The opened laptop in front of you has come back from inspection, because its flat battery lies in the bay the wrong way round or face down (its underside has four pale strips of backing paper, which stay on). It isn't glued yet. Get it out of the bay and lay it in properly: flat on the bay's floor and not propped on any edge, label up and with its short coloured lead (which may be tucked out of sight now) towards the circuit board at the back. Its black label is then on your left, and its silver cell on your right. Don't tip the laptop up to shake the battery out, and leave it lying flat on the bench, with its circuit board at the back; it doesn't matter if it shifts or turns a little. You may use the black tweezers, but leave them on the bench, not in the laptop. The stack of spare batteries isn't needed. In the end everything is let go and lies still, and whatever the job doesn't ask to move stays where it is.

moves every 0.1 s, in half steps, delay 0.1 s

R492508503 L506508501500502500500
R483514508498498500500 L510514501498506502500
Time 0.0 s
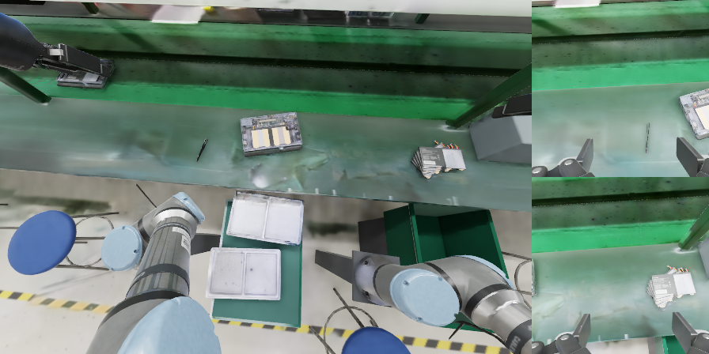C572 R622581309509588546599499484088 L402579342507587549599500485088

R457534516494494501500 L524534503497514504500
R436552525492492501500 L536552505495522505500
R408574537488488502500 L551574507493532507500
R386590544484486502500 L565592510493540509500
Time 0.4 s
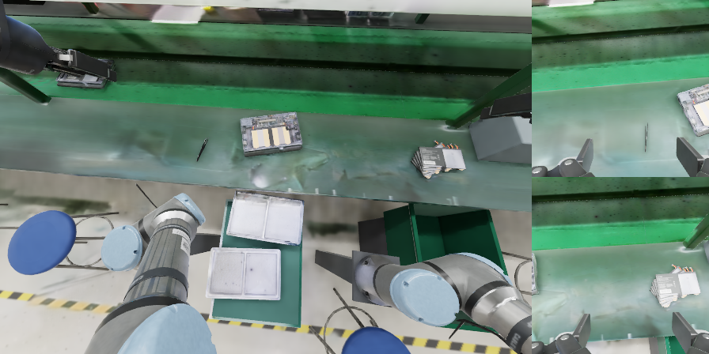C572 R618584310508589545599499485088 L405582342509587548598501481088

R367604551482484501500 L577606511491546509500
R352612555480482501500 L585614510490550511500
R344616560478482501500 L589618511490554511500
R339618561478482501500 L591620511490554511500
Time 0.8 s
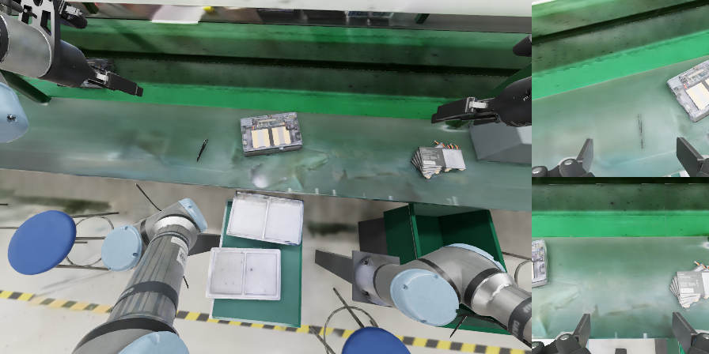C572 R601597317504593537600499493088 L415596344514590542592504461088

R335620561477480503500 L593620512490556513500
R335620561477480503500 L593622512488556512500
R335622561477480503500 L595622512488556512500
R335622561475480502500 L595624512488556512500
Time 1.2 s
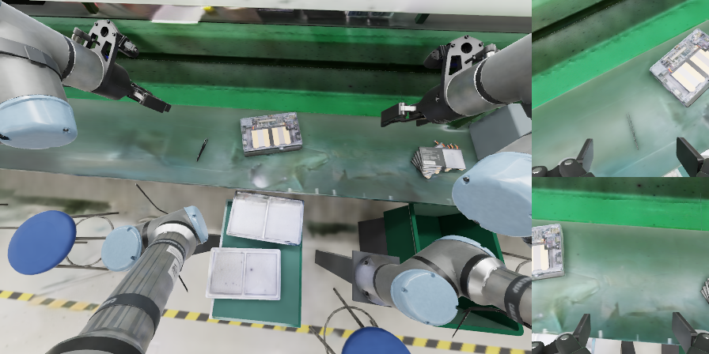C572 R581612325500596529600500501088 L426611345519592534580505440088

R335624561476480500500 L596626510488556512500
R333624563477480503500 L596628510490556511500
R333628563477480503500 L594632510490558511500
R333632563477480503500 L594636510490558511500
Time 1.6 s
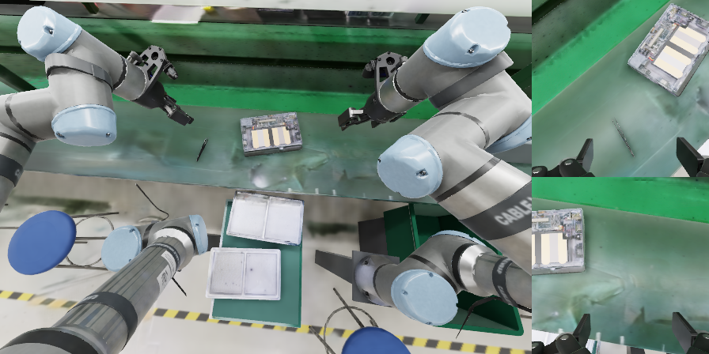C572 R561627333498598519600501510088 L437626347521595524564506423088

R333636563477480503500 L594640510488558512500
R335642563477480503500 L593646512488556512500
R339644561478480501500 L591648511488554512500
R344648560480482501500 L589652511490554511500
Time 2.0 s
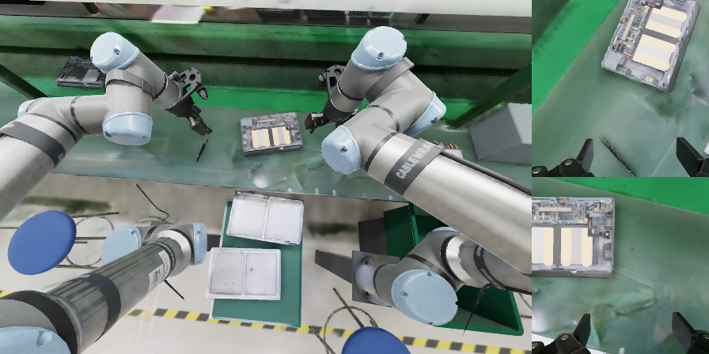C572 R544641339496599510599503517088 L447641348521596516546504411088

R352644555480482501500 L582648508490550511500
R363640553482484501500 L578642507491546509500
R380626545484486502500 L566628506493540509500
R395614539486488502500 L558616506493536507500
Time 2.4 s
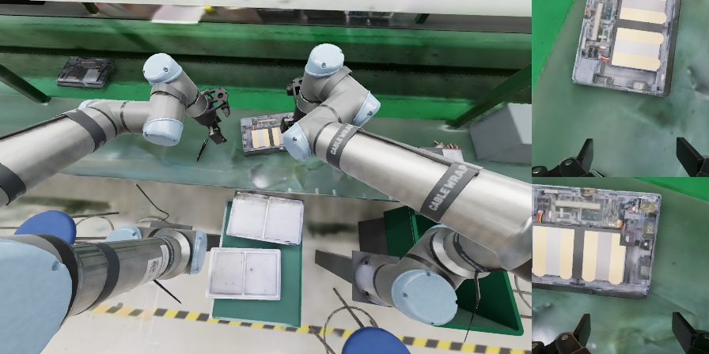C572 R524660347495600500597505524088 L458661349519598506524501403088

R421590531490490503500 L544590506495528505500
R440568522492492501500 L534568505497520504500
R461544515496494501500 L522544503498514502500
R475526508 L514526504500508502500
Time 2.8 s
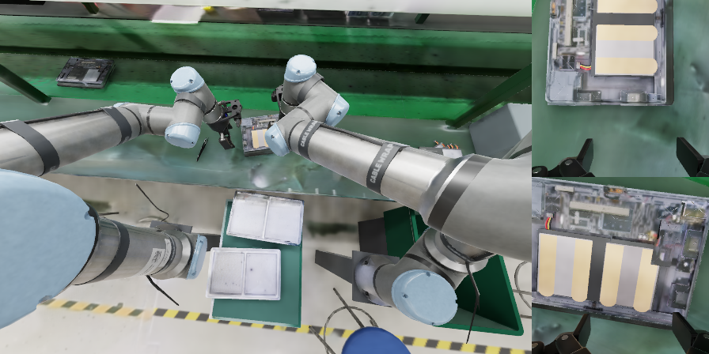C572 R516670350494600496596507527088 L463670350518598502514500401088

R485514504 L508512503
R492506503 L504506503
R494504501
R496502501
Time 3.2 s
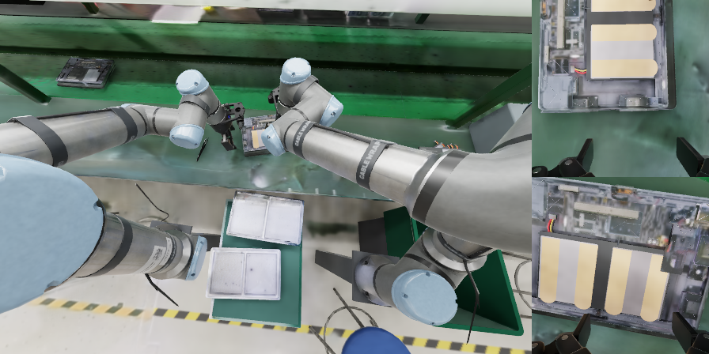C572 R514672351494600495596507528088 L464673350517598502512500401088

hold
hold
hold
hold
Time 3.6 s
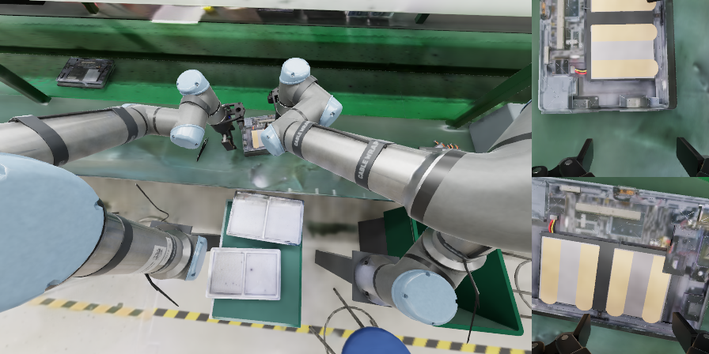C572 R513673351494600495595507529088 L464673350517598502511500401088

hold
R503504505 L503504505
R503508507 L507510509
R506516515 L514520516500498500500
R507524519 L519528521
R507530519 L521536521
R507534519 L519540519500496500500
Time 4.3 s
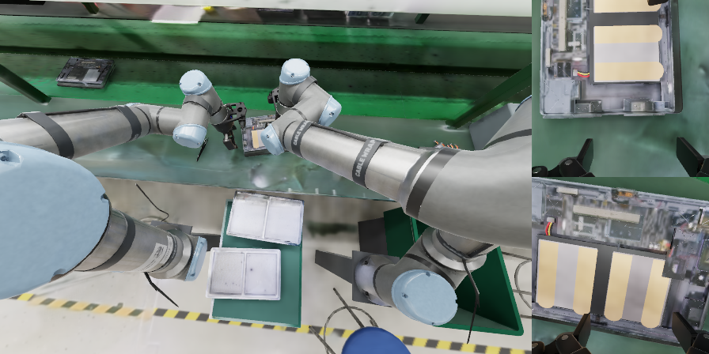C572 R514674352494600495595507529088 L466675352517598502511500401088

R506532513 L514540512
R505530509 L509540507
R503526505 L503534505
R504522503 L502532500
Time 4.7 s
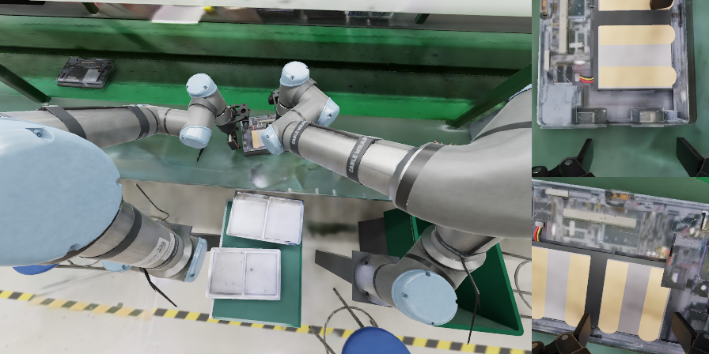C572 R514678354494600495595507529088 L468679354517598503512500401088

R504518501 L500526498
R504514499 L500522498
R504510499 L502516498
R504508499 L506512499
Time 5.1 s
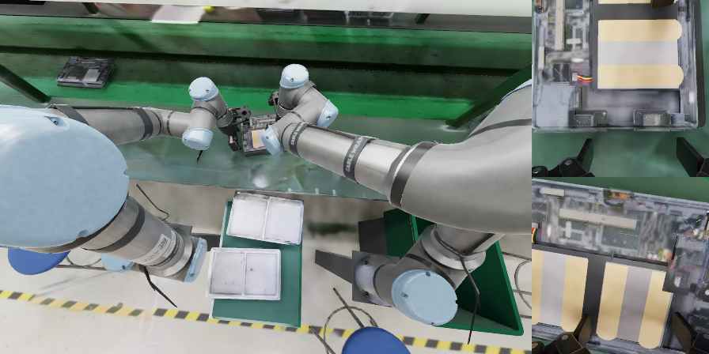C572 R514680355494600495595507529088 L468682354517598503513501401088

R502506498 L508510499
R500504498 L508506499
R496502499 L508504499
R492500499 L508502501
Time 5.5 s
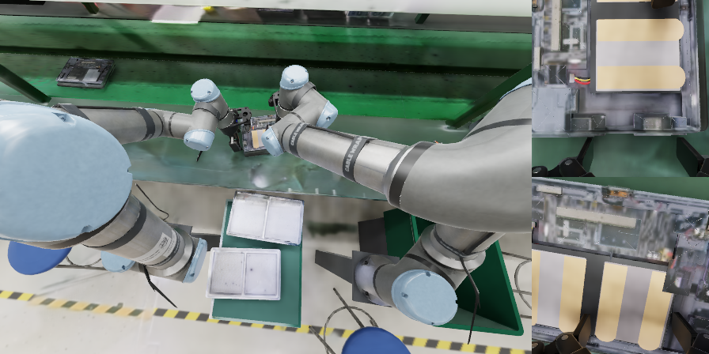C572 R514681354494600495595507529088 L469684354517598502513500401088

R486500498 L506500499
R482498497 L504500501
R478496499
R478496499
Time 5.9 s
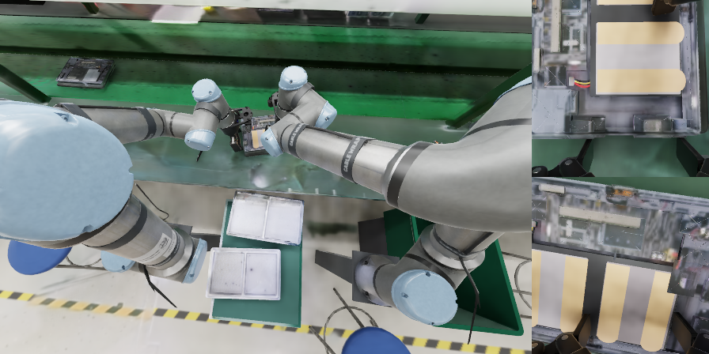C572 R513681354494600495596507529088 L469684354517598503513500401088

R476496499
R476496499
R478496499
R482498499
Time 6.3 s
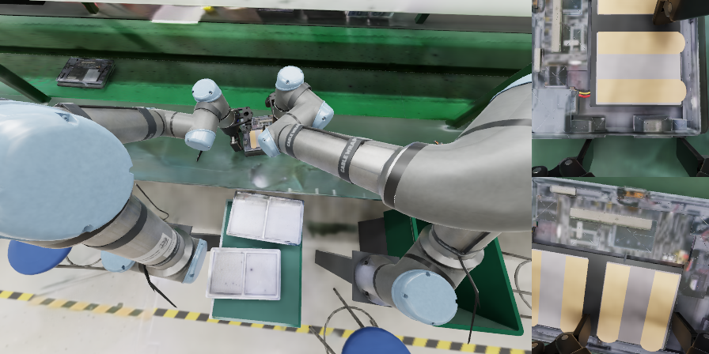C572 R511681354494600495596507529088 L469684354517598503513500401088

R484498500
R486498500
R490496501
R492496499
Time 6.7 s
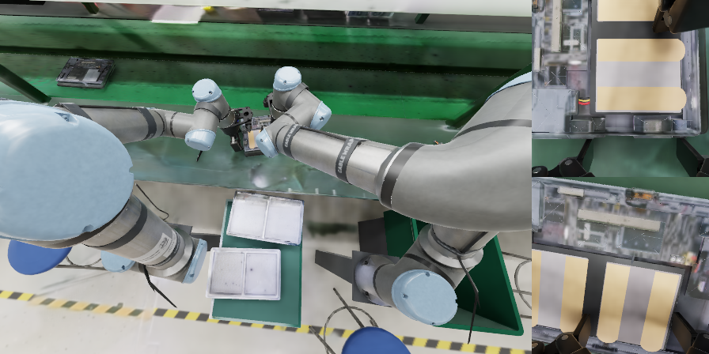C572 R509681354494600495596507529088 L469684354517598502513500401088

R494496499
R494496499
R494496501
R494496501
R494496501
R494496501
R494492499
R494488499502502500500
R494484499506502501500
R492480499510502503500
R492480501516500504500
R492480501519500507500
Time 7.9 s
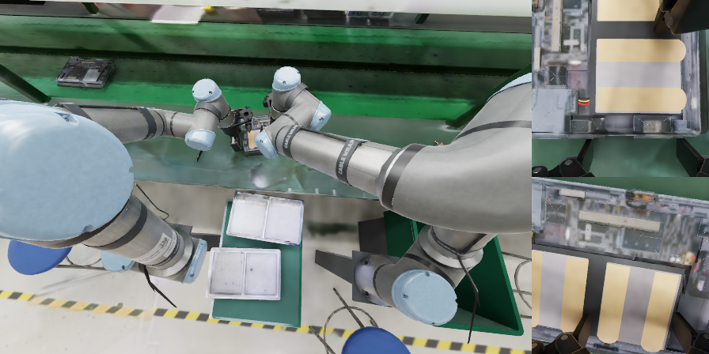C572 R509680354494600496596507528088 L469684354517598502513500401088

R492480503527500510500
R492480503534500513500
R492480503542500518500
R492480503547500521500
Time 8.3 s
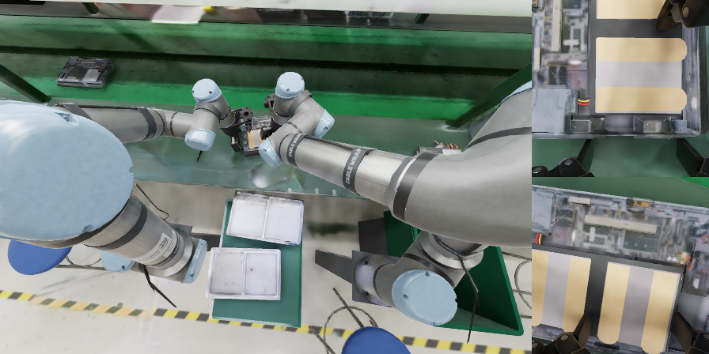C572 R509679354491599507596507528088 L469684354517599502513500401088

R492480503549498523500
R492478503551498524500
R492478503547498525500
R492476501543498524500
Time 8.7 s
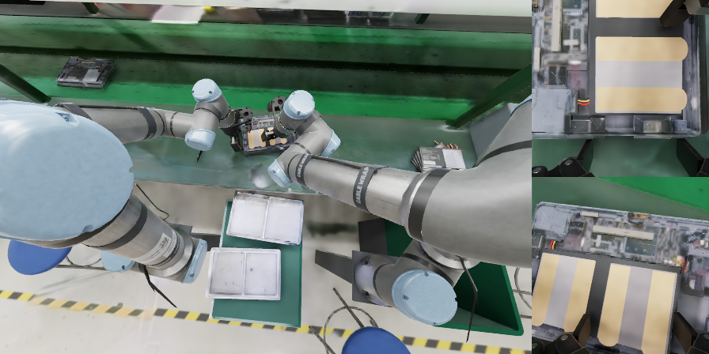C572 R508678355483595526595509530088 L469684354517599502513500401088

R492474501535500525500
R492474501527500524500
R492472501517504525500
R492472503506510525500
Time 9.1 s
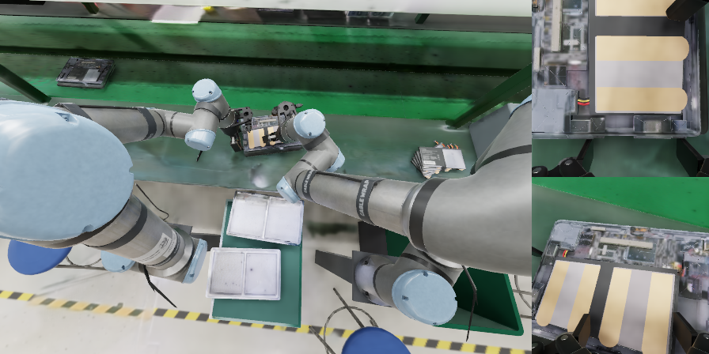C572 R508675355474588540594514532088 L469684354517599502513500401088

R491470507498520530500
R493468509491528533500
R494464513488536539500
R496462516486540542500
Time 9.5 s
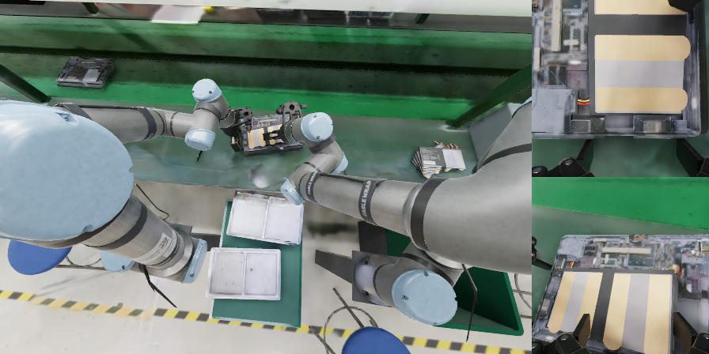C572 R508673356467584543594524525088 L469684354517599502513500401088

R498460516485542544500
R500460516487540545500
R498458512488532543500
R499458510488524541500
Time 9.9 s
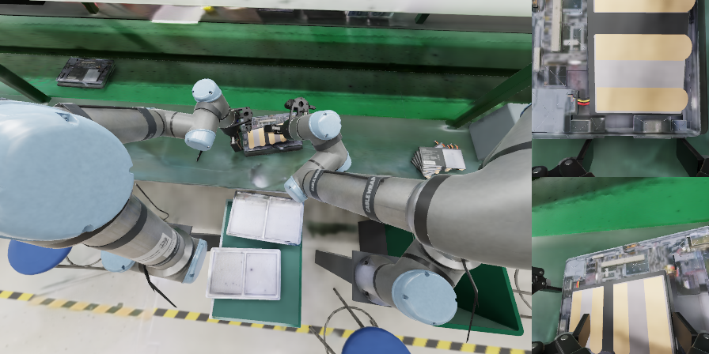C572 R508669358460580544591541507088 L469684354517599502513500401088

R494458501485506536500
R491456495483490532500
R486454488478470527500
R480448487474458525500
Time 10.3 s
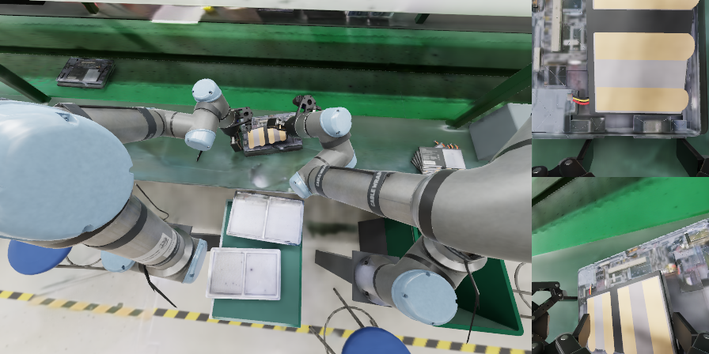C572 R507665358450576542584555500088 L469684354517599502513500401088

R476446484467450521500
R474444484461448521500
R470444485453450517460
R466444485447450517460
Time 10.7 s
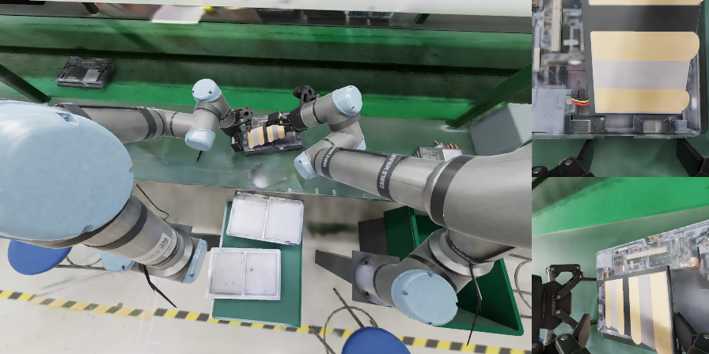C572 R505659356437575520578563508088 L469684354517598502513500401088

R473458490458464512460
R481468493471476508490
R490478499483486506460
R494486499492494503460
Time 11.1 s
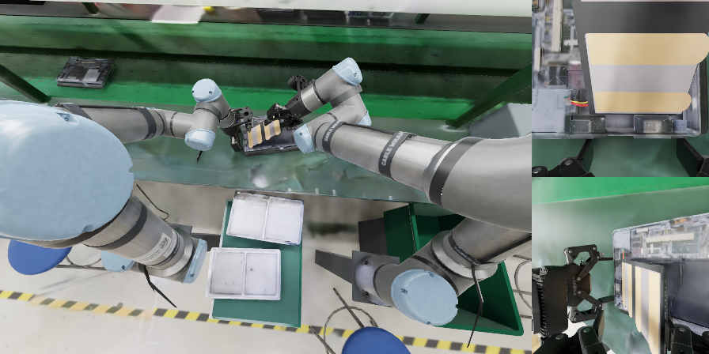C572 R501655354432573496573568508054 L469684354517598502513500401088

R498492502496496501460
R498494502498498500460
R498496502500500500461
R500498502500500500475
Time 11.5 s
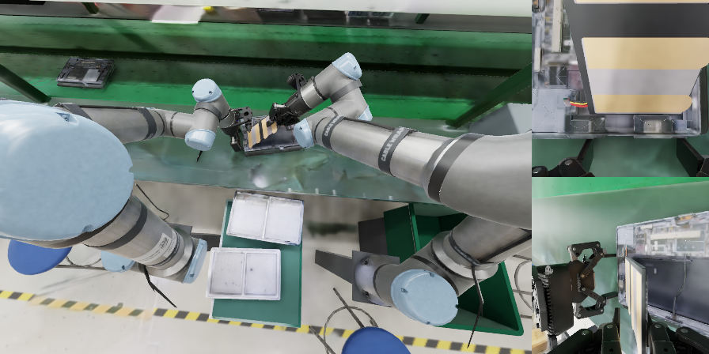C572 R501653354432573492572569508019 L469684354517598502513500401088

R500500500500500500488
R500500500500500500493
R500500500500500500495
R500500500500500500495
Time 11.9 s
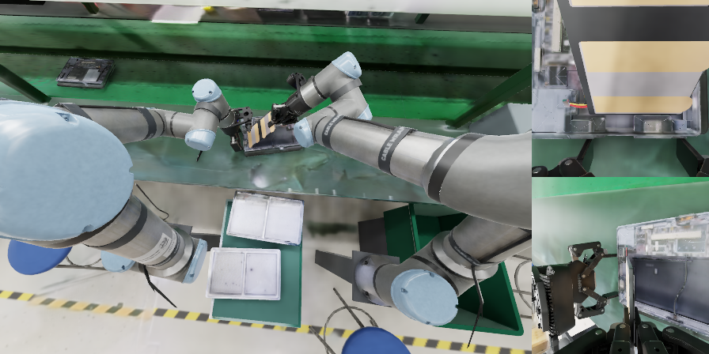C572 R501653354432573492572569508005 L469684354517598502513500401088

R500490498502500498495 L486498498
R502480498503502494495 L472496498
R504464499504502486495 L438486495
R504450499505502480495 L408478495
R504446499504500470495 L374464492
R506444499505500462495 L352454491
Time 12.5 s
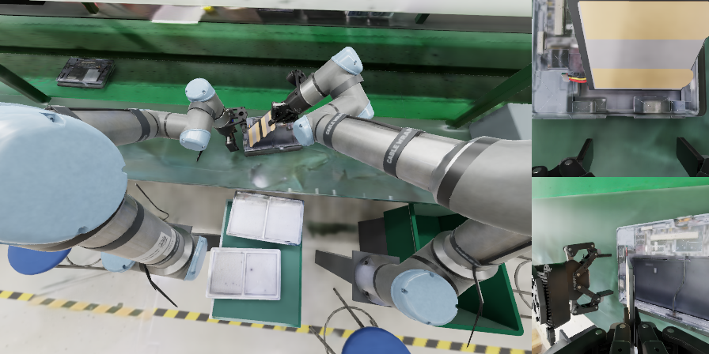C572 R501649354436577493576564508005 L461682353517599502513500401088

R506446499505500452495 L334444490500502500500
R506446499506500446495 L326438489
R506450499507500438495 L322430488
R504454499508500434495 L320426488
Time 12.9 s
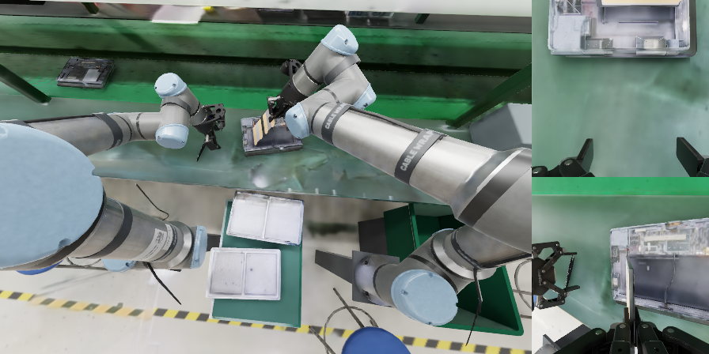C572 R502644354450587495586550509005 L444676353517599502512500401088

R502460498508500430495 L318422488
R500466498510498429495 L318418488500502498500
R500474498511498427495 L318416488
R498482498509498426495 L318412490
